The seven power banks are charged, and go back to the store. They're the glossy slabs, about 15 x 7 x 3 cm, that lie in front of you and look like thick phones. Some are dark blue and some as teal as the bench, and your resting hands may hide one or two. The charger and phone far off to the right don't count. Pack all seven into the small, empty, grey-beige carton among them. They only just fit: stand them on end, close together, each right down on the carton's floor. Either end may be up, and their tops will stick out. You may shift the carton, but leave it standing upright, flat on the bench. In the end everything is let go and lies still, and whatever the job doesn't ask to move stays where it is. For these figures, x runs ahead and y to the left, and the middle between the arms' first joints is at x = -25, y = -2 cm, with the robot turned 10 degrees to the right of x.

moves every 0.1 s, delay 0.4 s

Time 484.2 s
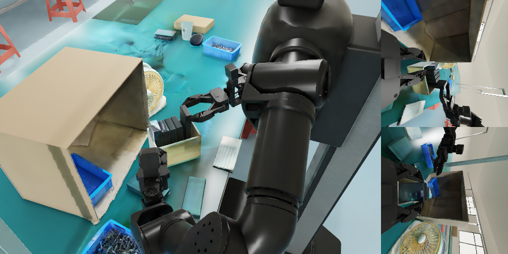C544 R493675447409515462461500592064e599620527 L470677409489524596599500511030e520609295

R500511499
R501508499
R501507500
R500507499
R500507499
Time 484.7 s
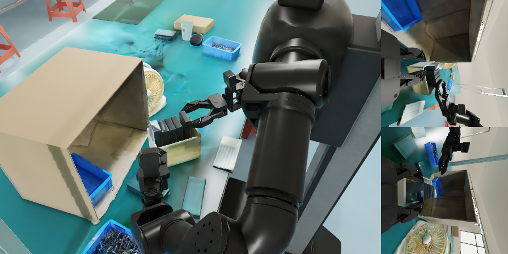C544 R492681448409516462461500592064e598624524 L470677409489524596599500511030e520609295

R500505499
R500505500
R500505500
R501505499
R501504499
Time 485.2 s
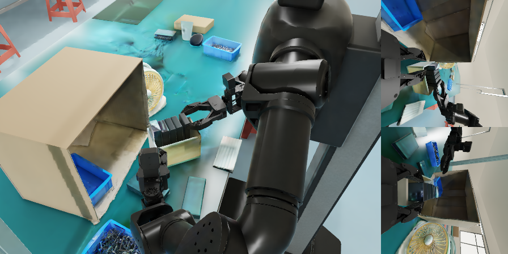C544 R492684448409516462461500592064e597625523 L470677409489524596599500511030e520609295

R501503499
R501502499
R501502499
R501502499
R501502499
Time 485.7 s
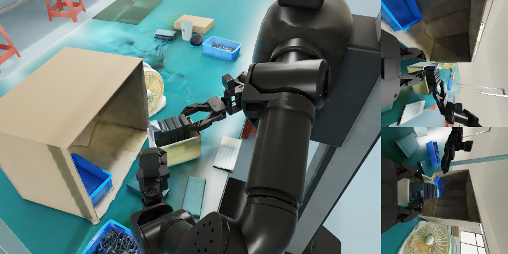C544 R492685448409516462461500592064e597626523 L470677409489524596599500511030e520609295

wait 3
R501500500500500500514 L502493498495500499540
R500500500500500500511 L504487496490500499540
R502494501500500500509 L508486494485502499540
R505489502 L512492492482503498522
R509479506 L514494491483503498510
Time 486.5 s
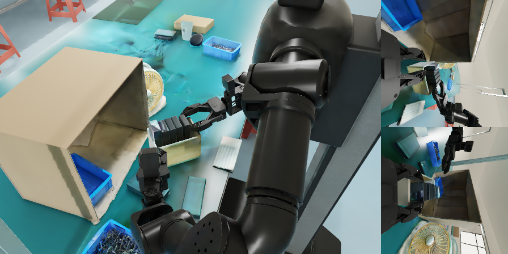C544 R492686448409516462461500592065e597626523 L470677408488525596599500512034e518606295

R512472507 L515497491483503498500
R509481505 L510499494489502499500
R518494509502500495500 L509497495489503500500
R529502516504500491500 L512502490484503498500
R534505519505500490500 L512499493485505499500
